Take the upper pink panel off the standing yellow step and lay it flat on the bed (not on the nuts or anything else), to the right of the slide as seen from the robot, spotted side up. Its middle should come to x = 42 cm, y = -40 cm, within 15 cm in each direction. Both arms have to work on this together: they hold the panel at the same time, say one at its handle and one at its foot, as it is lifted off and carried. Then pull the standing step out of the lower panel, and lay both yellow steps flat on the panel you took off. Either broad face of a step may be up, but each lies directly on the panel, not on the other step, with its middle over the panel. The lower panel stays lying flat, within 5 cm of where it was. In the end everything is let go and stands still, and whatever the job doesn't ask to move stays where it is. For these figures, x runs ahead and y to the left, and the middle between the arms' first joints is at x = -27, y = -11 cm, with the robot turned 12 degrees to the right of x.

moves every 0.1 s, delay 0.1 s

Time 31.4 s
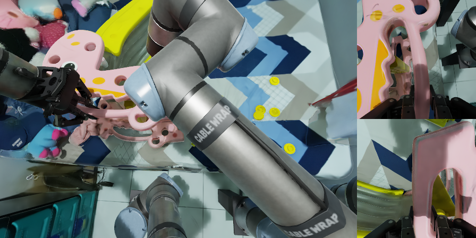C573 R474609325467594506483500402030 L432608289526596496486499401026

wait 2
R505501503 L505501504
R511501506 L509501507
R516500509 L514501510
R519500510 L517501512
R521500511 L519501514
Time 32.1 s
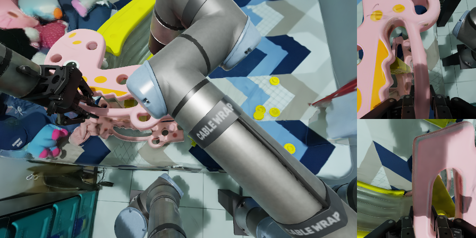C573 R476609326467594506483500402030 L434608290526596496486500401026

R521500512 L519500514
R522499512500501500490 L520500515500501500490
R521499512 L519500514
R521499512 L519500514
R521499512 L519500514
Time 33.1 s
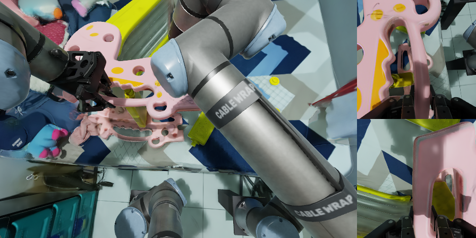C573 R489609334468594506481500402030 L446608298526596495485499401027

R521500512 L520500514500501499490
R521500512 L520500514
R521500512500501500490 L520500514
R521500513 L520500514500501500490
R521500513 L520500514
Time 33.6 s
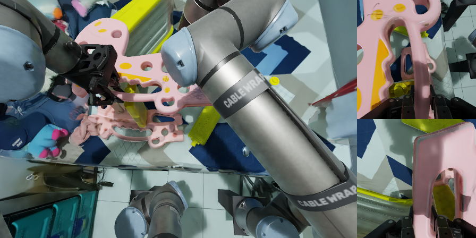C573 R495609337468595507480500402030 L452608303527596495484499401027

R521499513 L521499514500501500490
R521499513500501500490 L521499514
R522499513 L521500515
R521499512 L520500514499501500490
R521499512500501500490 L520500514
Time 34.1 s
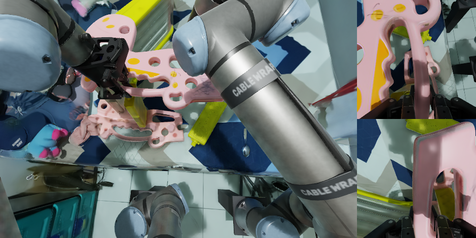C573 R501609341469595507480500402030 L458608307527596495483499401027

R521499512 L520500514499501500490
R521499513500501500490 L520500514
R521499513 L520500514500501499490
R521499513500501500490 L520500514
R521499513 L521500514
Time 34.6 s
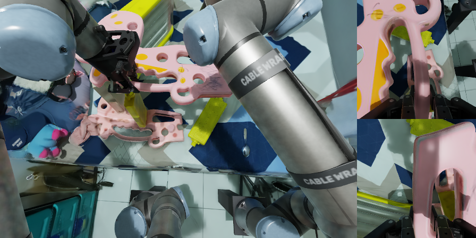C573 R508609345469595507479500402030 L464608311527596494482499402027

R521500513500502500490 L521500514500501500490
R521500512 L520500514
R521500512 L520500514500502500490
R521499513 L520500514
R521499513 L520500514
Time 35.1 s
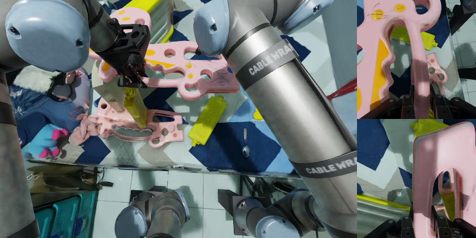C573 R514609349469595507477500403030 L470608316527596494481499402027

R521499513499501500490 L521500514
R521499513 L521500514
R521499513 L521500514
R521499513 L521500515499501500490
R520499512 L520500514
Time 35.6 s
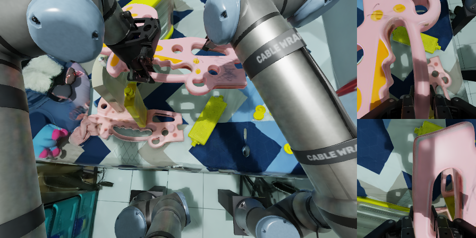C573 R520609353470595507476500403030 L476608320528596494480499402027

R520499512500501500490 L520501514
R520499512 L520501514
R521500513 L520501514500501499490
R521500513 L521501514
R521500513500501500490 L521501515
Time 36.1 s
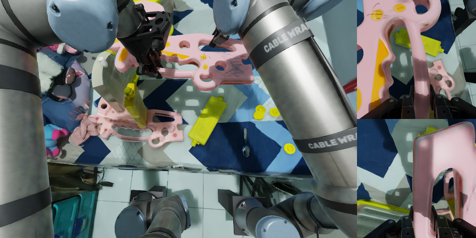C573 R526609357470595507476499403030 L482608324528596493480499402026

R521500513 L521501515
R521500513 L521501515500501500490
R521500512 L520501514
R520501512500501500490 L520502514
R520502512 L520503514499501500490
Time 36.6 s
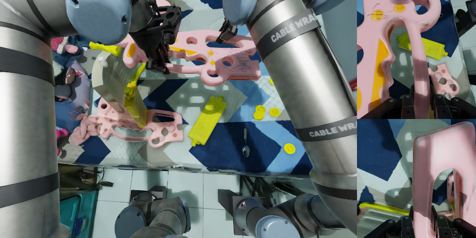C573 R533609361470595507475500403030 L488609328528596493479499402026

R520503512 L520504514
R520504513500501499490 L520505514499501500490
R521504513 L520505514
R521505513 L520506514500501500490
R521505513 L521506514
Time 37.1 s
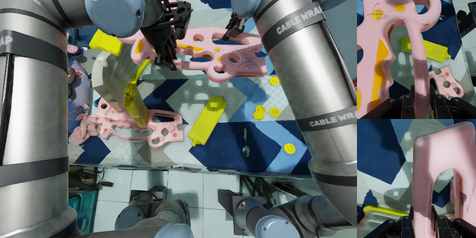C573 R539610364471595507474500403030 L493610333528596492478498402026

R520505512500501500490 L520506513500502500490
R520506512 L519507513
R519508511 L519509513
R519509511 L519510513
R519510511500501500490 L519511513
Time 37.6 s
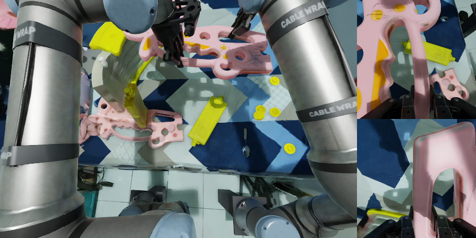C573 R545612368471595507473499404030 L499612337528596492477498403026

R518511512 L518512513
R518511512 L518512513
R518511512 L518513513500501499490
R518511511 L518512512
R517512511500501500490 L517513512
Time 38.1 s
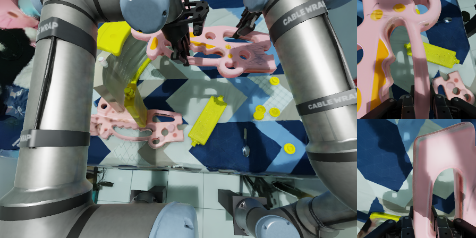C573 R550616371472596508472499404030 L504615340528595491476498403026

R516514510 L516514511
R515515510 L515516511
R515516510 L515517510
R515517509 L515518510
R515518509500501500490 L515519510500501500490
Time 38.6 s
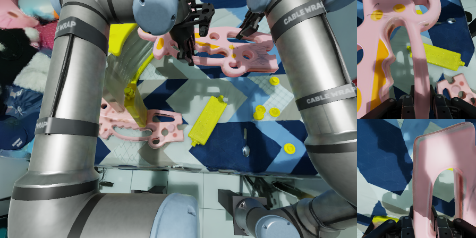C573 R555619375472596508472499404030 L509619344529595491475499403026

R515518509 L515519510
R515518509 L515518510
R514519508 L514519509
R513520508 L513520508
R512521507 L512521508
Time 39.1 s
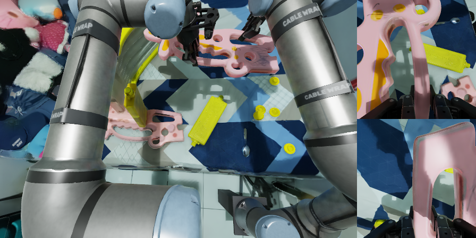C573 R560625377472596508471500404030 L513624347529595491474499403026

R511522507 L512522507
R511522507500501500490 L512522507
R511522507 L511523507499501500490
R511522507 L511523507
R511521507 L511522507
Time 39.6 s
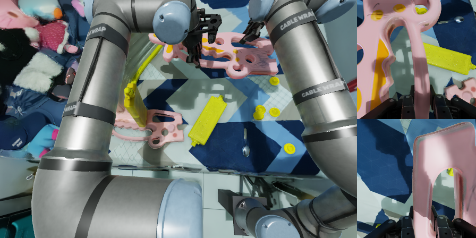C573 R563631379472596508470500404030 L516631349529595491474499403026

R511521507 L511522507
R510521506 L511522506
R510522506 L511523506
R510522506 L511523506
R510522506 L511524506
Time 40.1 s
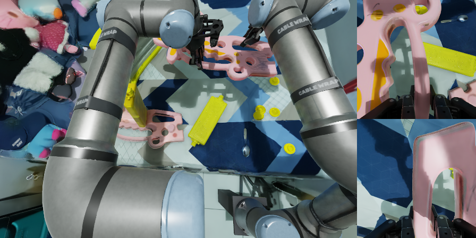C573 R566637381472596508470499405030 L519637352529595490474498404026

R510522506500501501490 L510524506
R510523506 L510524506
R509522506 L510523506500501500490
R509522506 L510523506
R510522506 L510523506
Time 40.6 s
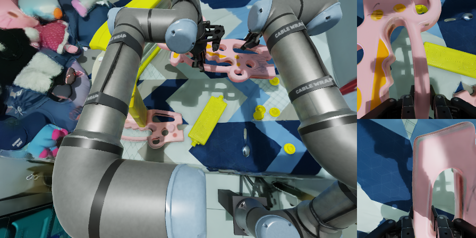C573 R569644383472596508469499405030 L522643354529595490473498404026

R510522506 L510523506
R510522506 L510523506
R510522506 L510523506
R510522506 L510524506
R510523506 L510524506
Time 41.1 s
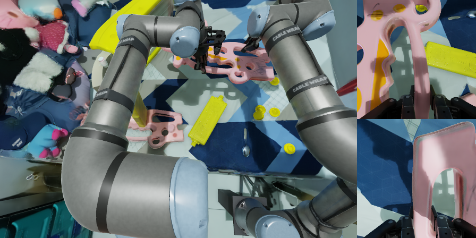C573 R572650385472596508469499405030 L525650356529595490473499404027

R510522506 L510523506
R510522506500501500490 L510523506
R510522506 L510523506
R510522506 L510523506500501501490
R510523506 L510523506
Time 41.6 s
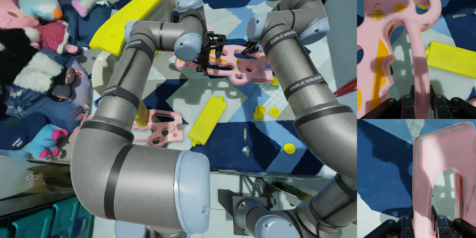C573 R575656387472596509469499405030 L528656358529595490473499404027

R510523506 L510524506
R510523506 L510524506
R510523506 L510524506
R510522506 L510523506
R510522506 L510523506
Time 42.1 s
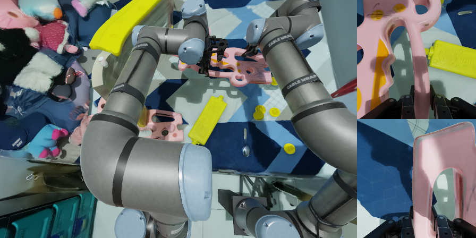C573 R578663389472596509468499405030 L531663360529595490472499404027

R510522506 L510523506
R510522506 L510523506
R510522506501501500490 L510523506499501500490
R510522506 L510523506
R510522506 L510523506
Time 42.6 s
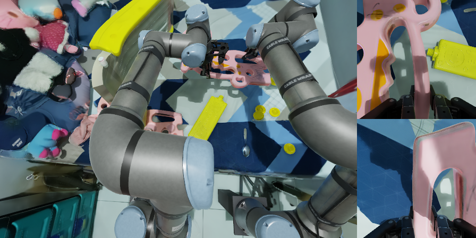C573 R581670390472596509468499405030 L534669362529595490472499404027

R510522507 L511523506
R510521507 L510522506
R510522506 L510522506
R509522506 L510523506
R509522506 L510523506
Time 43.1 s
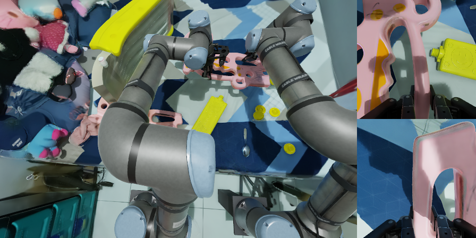C573 R584676392472596509467500406030 L536676364529595489471498404026

R509523506 L509523506
R509523506 L509523505
R509523506 L509523505
R509523506500501500490 L509523506500501500490
R509522506 L509523506
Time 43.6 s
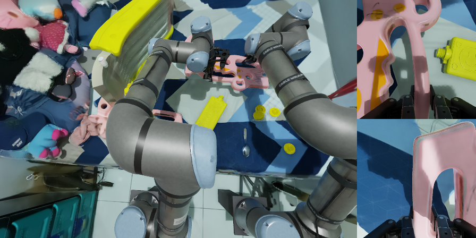C573 R587683394472596509467500406030 L539683365529595489471498404026

R507522505 L507523505
R506523504 L506524504
R505523503 L505524503
R504524502 L504525502
R503525502 L504526501
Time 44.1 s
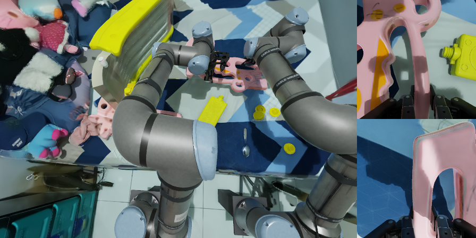C573 R589689395472596510466500406030 L541689367529595489470498405026

R503526501 L504526500
R503526502 L504527500
R503525501 L503526500
R502522501 L503523500
R501520501 L502521500
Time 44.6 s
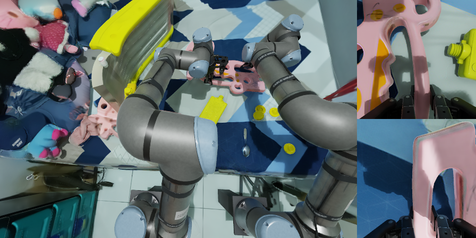C573 R590697396472596510466500406030 L542697368529595489470498405026

R501514500500500500518 L501515499500500500521
R500510500500500500518 L501510499500500500521
R500506500500500500518 L501507499500500500521
R500504500500500500518 L501504499500500500521
R500502500500500501518 L500503498500500501519
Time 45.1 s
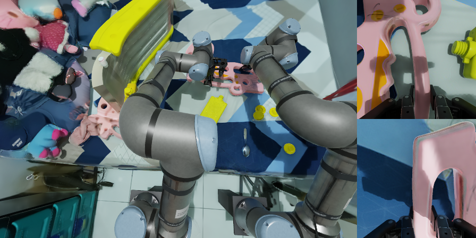C573 R590701396472596510466500406038 L542700368529595490470499405036

L500503498
L500503498
L500502499
hold
hold
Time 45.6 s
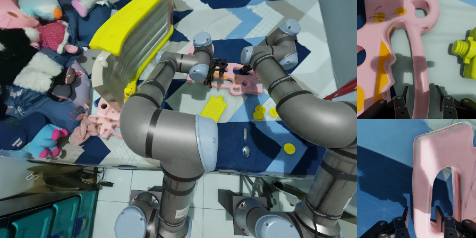C573 R590701396472595509466499406048 L542701368528595490470499405047

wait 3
R500493500 L500492501
R500486500 L500485501
R500469500 L500468500
R500452501 L500453501
R500440501 L500441501
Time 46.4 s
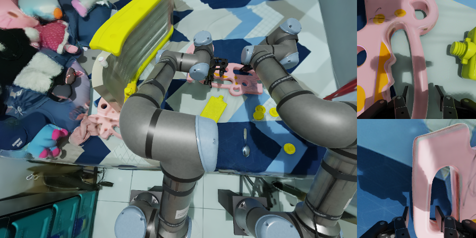C573 R590699396472595509466499406048 L542698367528595489470498405047

R500434501 L500436501
R500447500 L500449500
R500462500 L500463500
R500477500 L500478500
R500487500 L500488500
